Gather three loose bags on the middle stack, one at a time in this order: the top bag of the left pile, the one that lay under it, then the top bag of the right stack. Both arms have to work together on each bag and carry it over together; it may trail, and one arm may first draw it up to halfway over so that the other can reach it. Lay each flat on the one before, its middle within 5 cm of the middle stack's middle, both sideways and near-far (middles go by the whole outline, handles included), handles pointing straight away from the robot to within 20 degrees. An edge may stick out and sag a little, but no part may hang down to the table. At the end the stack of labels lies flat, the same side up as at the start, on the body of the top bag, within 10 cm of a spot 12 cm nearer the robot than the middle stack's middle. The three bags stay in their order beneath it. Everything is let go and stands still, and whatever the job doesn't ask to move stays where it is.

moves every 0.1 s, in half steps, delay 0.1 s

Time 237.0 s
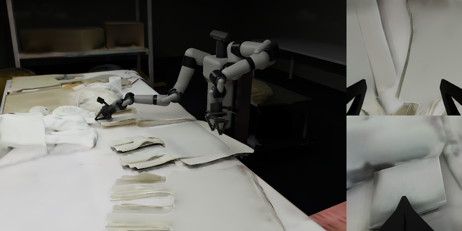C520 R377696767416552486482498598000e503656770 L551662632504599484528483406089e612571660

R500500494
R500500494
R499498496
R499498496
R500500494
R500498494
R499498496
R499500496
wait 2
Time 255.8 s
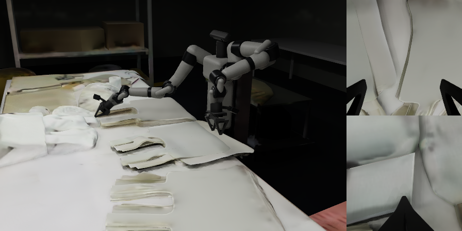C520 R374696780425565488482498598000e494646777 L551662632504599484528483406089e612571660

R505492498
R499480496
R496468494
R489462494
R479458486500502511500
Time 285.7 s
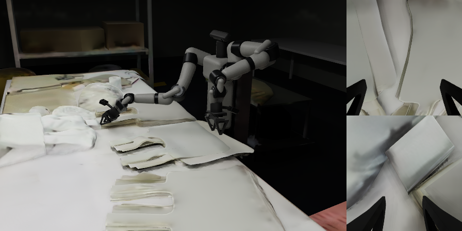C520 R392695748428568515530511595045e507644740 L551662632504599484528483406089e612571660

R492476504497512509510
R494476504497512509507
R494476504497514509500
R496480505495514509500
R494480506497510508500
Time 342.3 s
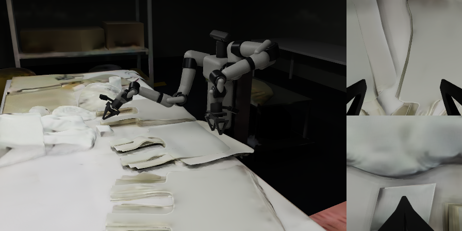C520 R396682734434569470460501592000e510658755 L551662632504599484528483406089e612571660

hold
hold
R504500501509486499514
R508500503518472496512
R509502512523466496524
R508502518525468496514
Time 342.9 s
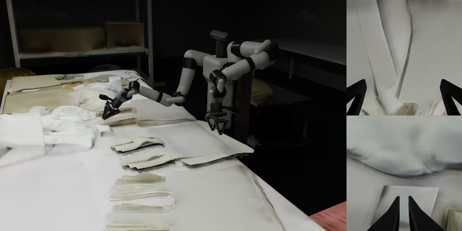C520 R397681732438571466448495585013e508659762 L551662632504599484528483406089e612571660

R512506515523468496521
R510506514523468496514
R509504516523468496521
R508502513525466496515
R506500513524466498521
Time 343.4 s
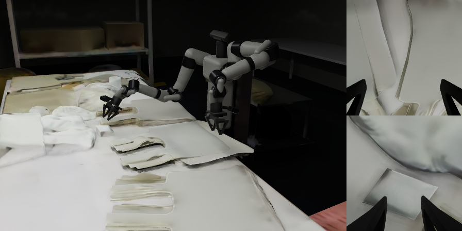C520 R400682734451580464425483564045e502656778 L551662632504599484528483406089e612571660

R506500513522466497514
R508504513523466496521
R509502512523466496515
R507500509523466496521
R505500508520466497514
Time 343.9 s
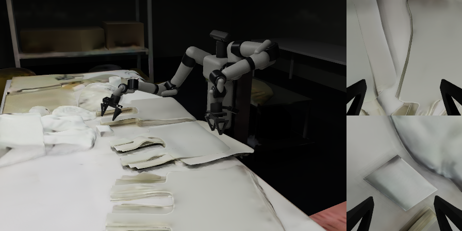C520 R402682736464588467409476534076e497649789 L551662632504599484528483406089e612571660

R502504507520466497510
R499506508523466496500e479456518
R498508506523466496500e477452511
R493502502520466497500
R495498502511480498500
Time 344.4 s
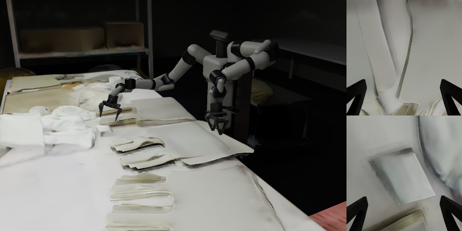C520 R403683737475594476403475500088e493639793 L551662632504599484528483406089e612571660

R497502501512480496500
R497508501517472495500
R496504499512480496500
R494500498511480498500
R495504496516472497500e483458481
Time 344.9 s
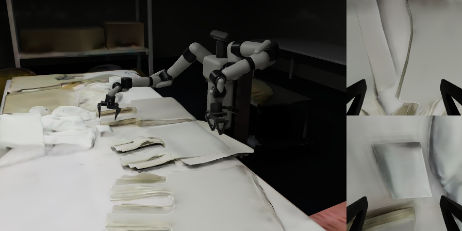C520 R401684739482597484405479479088e489633792 L551662632504599484528483406089e612571660

R501506492512478496500e486464484
R495496490511478498500
R491498488513470498500
R495500490510480497500
R502500488503494497500
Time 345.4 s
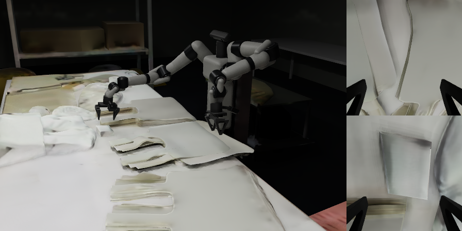C520 R400686739487599493411485457088e487626788 L551662632504599484528483406089e612571660

R503498492
R502500494
R503500497
R502500494
R501502496
R501502496
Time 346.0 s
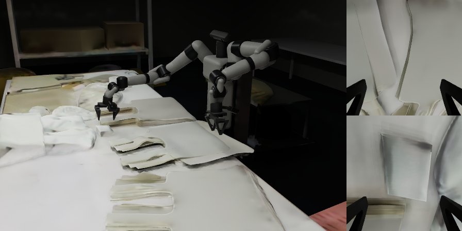C520 R400685738488599494412486455088e486625786 L551662632504599484528483406089e612571660

hold
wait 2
R499512497
R496522494
R493528489
R492516487
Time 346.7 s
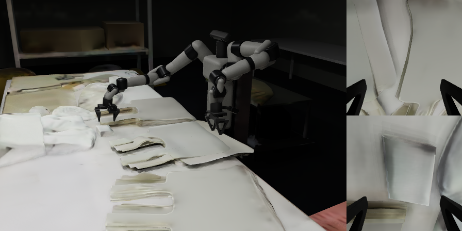C520 R400689738489599495412488455088e486625784 L551662632504599484528483406089e612571660

R493514489
R491514490
R492518493
R495514492
R495510492
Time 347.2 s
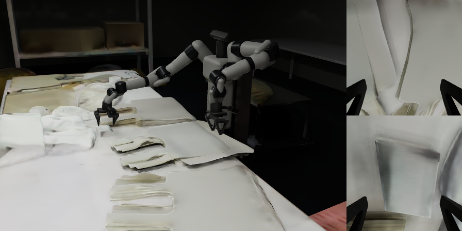C520 R399694737489599495411488455088e486625779 L551662632504599484528483406089e612571660

R492510493
R494512494
R495510492
R495506492
R496506492
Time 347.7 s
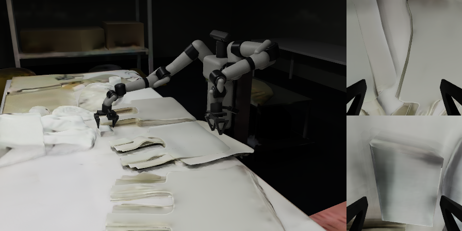C520 R399697736489599495411488455088e486625775 L551662632504599484528483406089e612571660

R496506494
R495506496
R495508496
R494506494
R495504490
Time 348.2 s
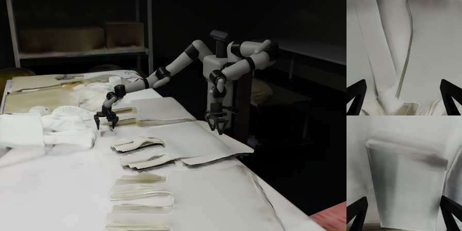C520 R398700737489599495411488455088e486625772 L551662632504599484528483406089e612571660

R497506490
R496506492
R498510495
R500512494
R502516494
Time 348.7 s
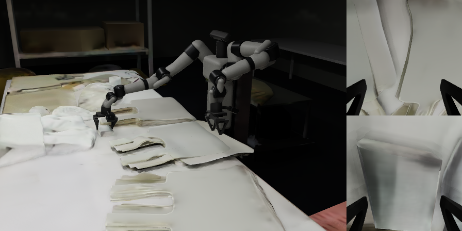C520 R397700736488599495412487455088e486625769 L551662632504599484528483406089e612571660

R502512494
R502506494497498501474
R500502494497498501474
R497500497497500501484
R496498499497502501491
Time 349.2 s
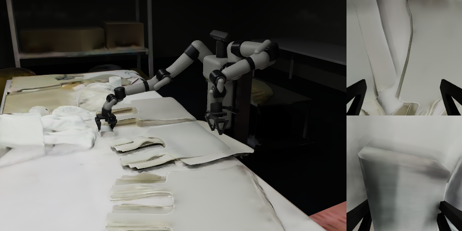C520 R398702735488599494412487454071e487627767 L551662632504599484528483406089e612571660

R498500499499500502491
R498500499499500502492
hold
hold
hold
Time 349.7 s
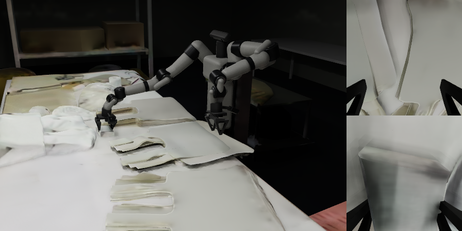C520 R398702734488599494413486453071e487627768 L551662632504599484528483406089e612571660

hold
hold
R502488501
R504476501
R502468507
R495462515
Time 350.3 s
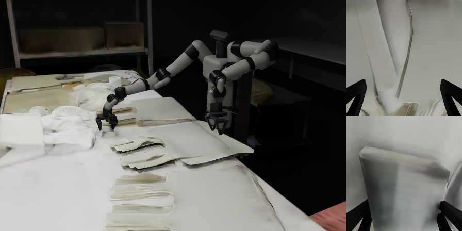C520 R400701732489599492413486453072e486626771 L551662632504599484528483406089e612571660

R502464513504502499490
R510468508504500495490
R507474505
R506472506
R511472506503500497490
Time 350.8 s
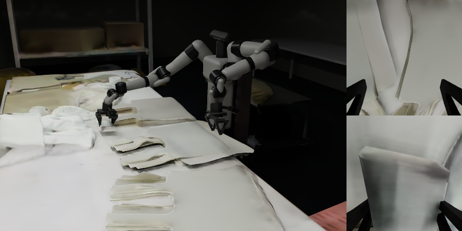C520 R400693733489599493412487454071e486625778 L551662632504599484528483406089e612571660

R515472505504500495490
R516474508505500493490
R509478505
R509476505
R514474503504500495490
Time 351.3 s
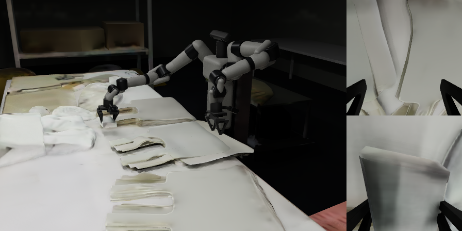C520 R403688734492600495412490454071e486623782 L551662632504599484528483406089e612571660

R516472504505500493490e496470511
R516472504504500495490e496464511
R508470507
R500480511
R500492506
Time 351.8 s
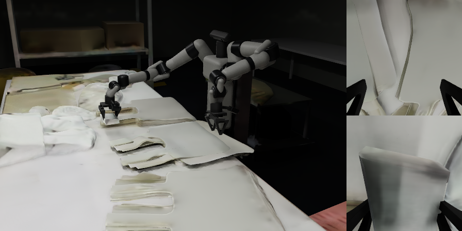C520 R406682734495600496412493454071e485619785 L551662632504599484528483406089e612571660

hold
hold
hold
hold
hold
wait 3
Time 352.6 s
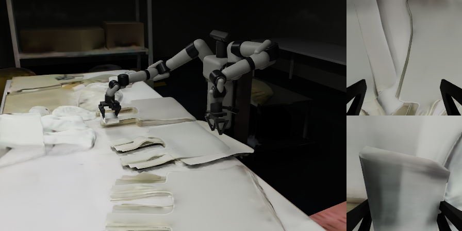C520 R406682734495600497412494454071e485619786 L551662632504599484528483406089e612571660

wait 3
R511500498
R522500493
R527502495
R527506501503498499490e503486520
R529510502e503482520
R523502500
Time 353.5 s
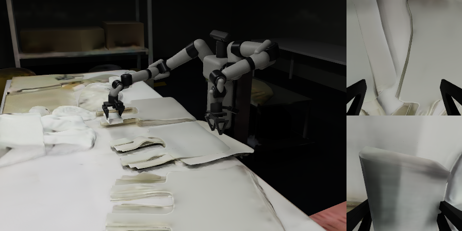C520 R414682732497600498412496452071e486618790 L551662632504599484528483406089e612571660

R510488497496500505490
R512494496
R520502499
R525506496e503486514
R523504496499498504490e503482514
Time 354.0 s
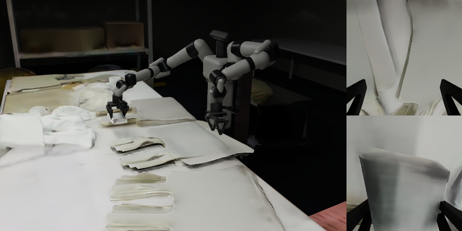C520 R419681730496600497413495451071e487616794 L551662632504599484528483406089e612571660

R520500499
R517492495
R514496497
R518500496
R521502495499498502490
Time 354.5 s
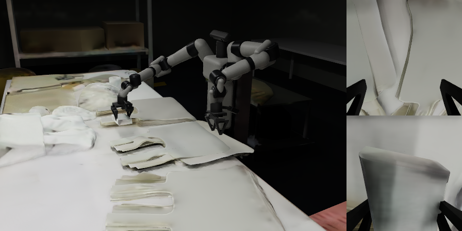C520 R426682729495600497413494451071e487614797 L551662632504599484528483406089e612571660

R522502493
R521500495
R521500495499500504490
R521500495e503486510
R517500495e502486505
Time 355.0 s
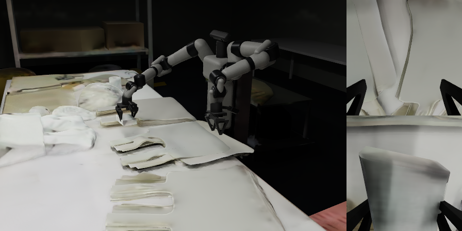C520 R433682726495600497414494449071e488613799 L551662632504599484528483406089e612571660

R515496495499498504490
R515496493
R522498493
R524502494
R522500493499498504490
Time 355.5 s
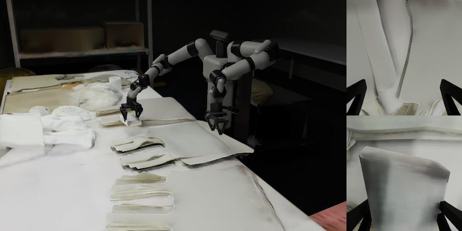C520 R440682725495600496415494448071e489612800 L551662632504599484528483406089e612571660

R522498493
R517500495
R514500497
R517500495499498504490
R522500491
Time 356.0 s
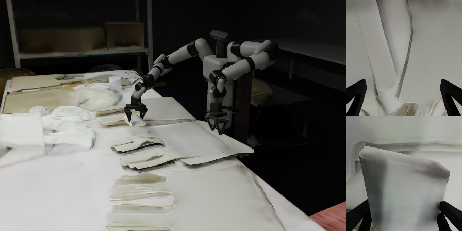C520 R446682723494600496415493447071e489611801 L551662632504599484528483406089e612571660

R522500491
R520498492
R520498490
R515498493499498504490
R515498493
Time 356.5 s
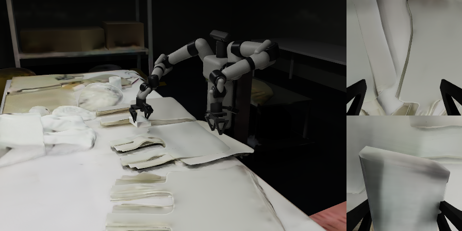C520 R453682721494600496416493446071e489611801 L551662632504599484528483406089e612571660

R518498492
R520500492499498504490
R522500491
R521498489
R519498490496498505490
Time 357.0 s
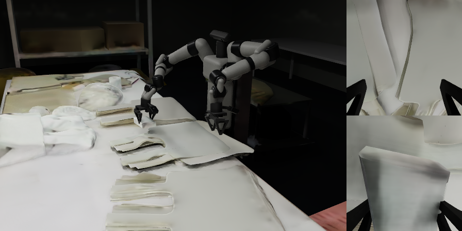C520 R460683719495600496417494445071e490611801 L551662632504599484528483406089e612571660

R512496490496498505490
R517498489
R518502492
R524500487498496506490
R520498486498496506490
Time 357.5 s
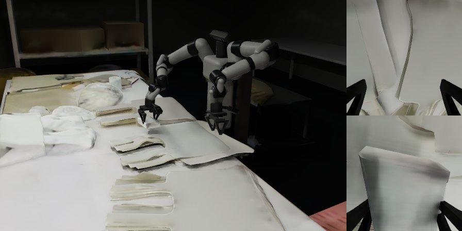C520 R466683719494600496417493445071e490612801 L551662632504599484528483406089e612571660

R523496485498496506490
R521496484496498505490
R516496485
R516498485
R523500485499498504490
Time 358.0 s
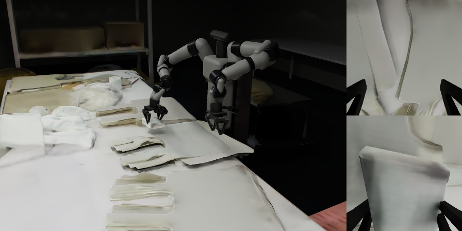C520 R472683717493600495418492444071e490612800 L551662632504599484528483406089e612571660

R526498482499496504490
R524496481496496505490
R521496482496496505490
R523498485496496505490
R516496485496498505490
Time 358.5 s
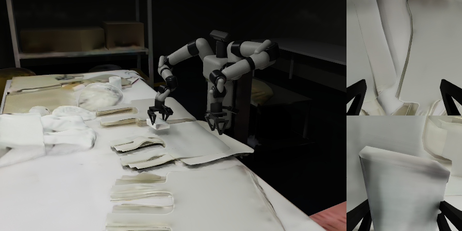C520 R479684715493600495419492442071e489613797 L551662632504599484528483406089e612571660

R517496483496498505490
R519496483
R525496484
R524496481496496505490
R524496481496496505490
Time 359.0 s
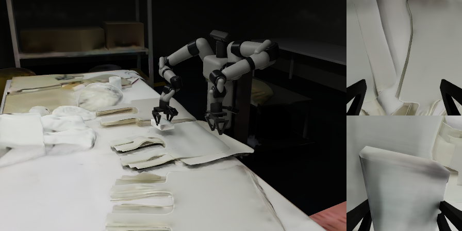C520 R486684713493600495419491442071e489614795 L551662632504599484528483406089e612571660

R524496481497496503490
R517496483496496505490
R517496483496498505490
R521496484
R524496481496496505490
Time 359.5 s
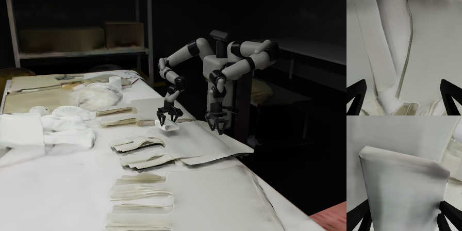C520 R492684711492600495420491441071e489615791 L551662632504599484528483406089e612571660

R524496481496496505490
R524496481497496503490
R525494479494496504490
R519496482494498504490
R521498484
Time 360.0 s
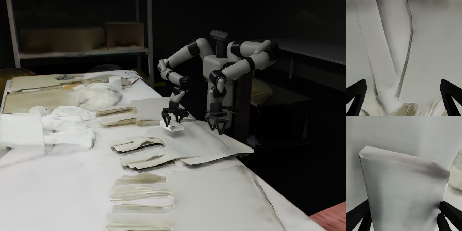C520 R499684709492599494421490439071e488616787 L551662632504599484528483406089e612571660

R521498482497498503490e498498476
R528498482497496503490e499498472
R528498482
R525498484
R528500482497496503490
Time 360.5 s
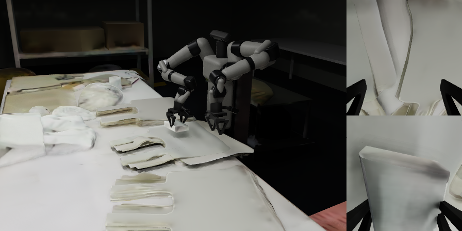C520 R505684707491599494422489439071e488616782 L551662632504599484528483406089e612571660

R520500486
R520502486
R522504487
R524502481
R519500477496498505490
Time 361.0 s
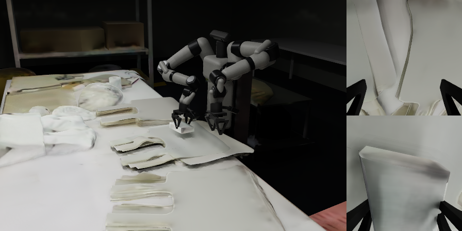C520 R512685706491599494423489437071e488616776 L551662632504599484528483406089e612571660

R524502481
R518502485
R516506485
R517510483
R523512485
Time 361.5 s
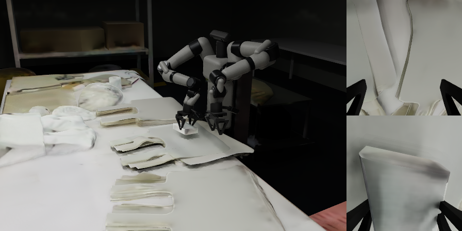C520 R517686703490599493424488436071e489616770 L551662632504599484528483406089e612571660

R527514484
R520512486
R521516489
R519518488
R523522489
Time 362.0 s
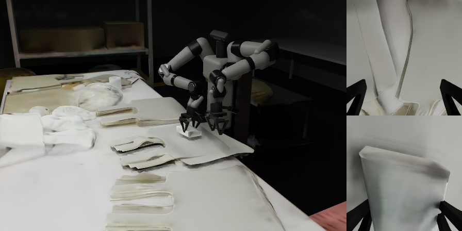C520 R522690701489599493424487437071e490619765 L551662632504599484528483406089e612571660

R517514489
R512516490
R508522490
R507516492497500501520
R502504490495500502520
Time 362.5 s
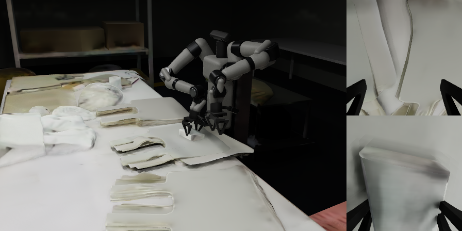C520 R526694701490599494424489436073e492623763 L551662632504599484528483406089e612571660

R500500489495500502515
R497500490
R499500491e499494497
R498500493e499494497
R501500496
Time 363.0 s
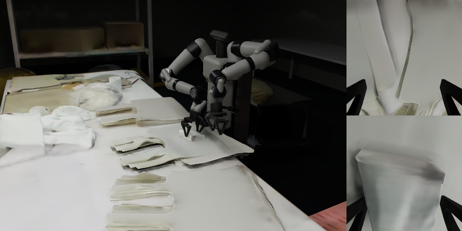C520 R526695700489599493424487436089e492624762 L551662632504599484528483406089e612571660

R501488496
R503478499
R502470501
R498468506
R497470503
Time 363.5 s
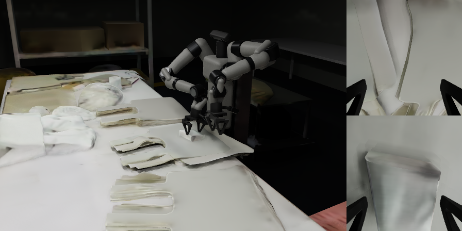C520 R527691700490599492424487437089e492622762 L551662632504599484528483406089e612571660

R495470507
R493470508e490458503
R491468507e491440501
R489468507
R489468507
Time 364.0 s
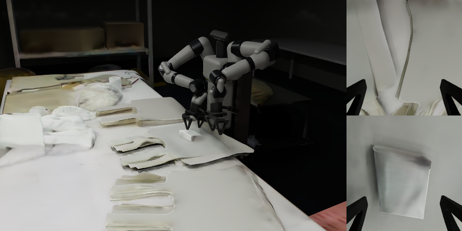C520 R528683700491599492425487436089e490613761 L551662632504599484528483406089e612571660

R489472507e503428499
R487474508
R488474509
R487472508e505438515
R486472510e510424512
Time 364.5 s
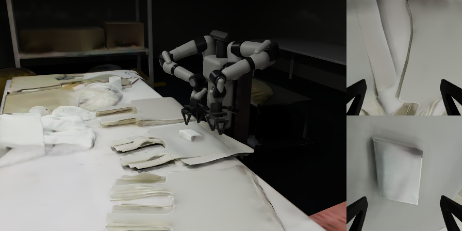C520 R526677702489599491425486436089e491598761 L551662632504599484528483406089e612571660

R486468510
R489470513
R490470511e514440520
R485472512e520428520
R482470508
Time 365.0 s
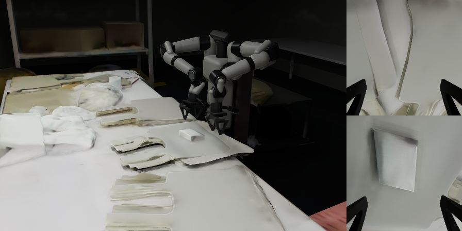C520 R523670703489599491425486435089e493585765 L551662632504599484528483406089e612571660

R485472512
R487470508e515456524
R484470509e518452526
R483470507
R485470507
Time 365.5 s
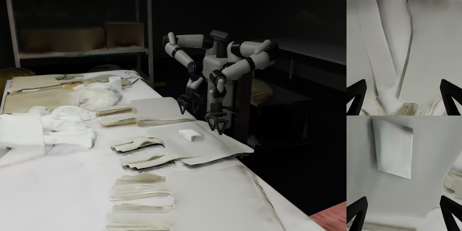C520 R520663706489599492425486435089e496574769 L551662632504599484528483406089e612571660

R489476507
R492486504
R497494503e511484506
R497496501e509486503
hold
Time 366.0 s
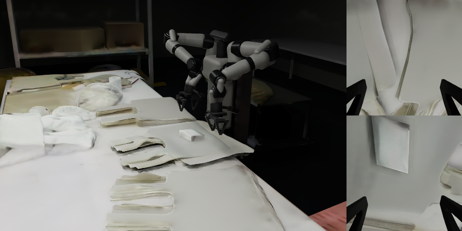C520 R519659707488599491425486436089e497571772 L551662632504599484528483406089e612571660

hold
hold
hold
hold
hold
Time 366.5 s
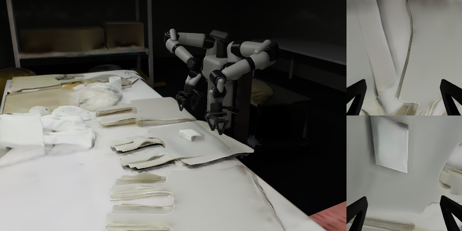C520 R519659707489599491425486436089e498570773 L551662632504599484528483406089e612571660

hold
hold
hold
hold
hold
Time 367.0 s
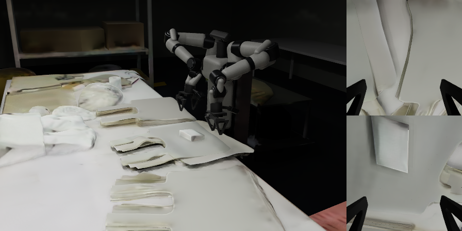C520 R519659707489599491425486436089e498570773 L551662632504599484528483406089e612571660

hold
hold
hold
hold
hold
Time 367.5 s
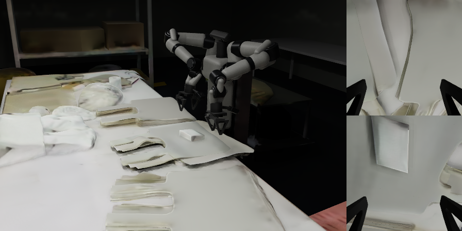C520 R519659707489599491425486436089e498570773 L551662632504599484528483406089e612571660

hold
hold
